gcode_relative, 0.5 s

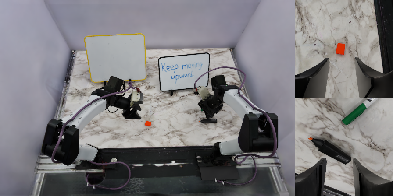R 235 -302 63, 16 12 -98, 68 -73 3, 43. L 208 82 142, -9 -85 -52, -99 4 10, 43. Camera -175 50 956, 50 -1 -87, -2 -100 0

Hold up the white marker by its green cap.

T1 G91 G1 X27.6 Y8.9 Z5.1 A10.5 B-8.0 C-33.5 S43.9
T2 G91 G1 X-17.3 Y-1.0 Z57.2 A-16.4 B0.5 C2.6 S44.1
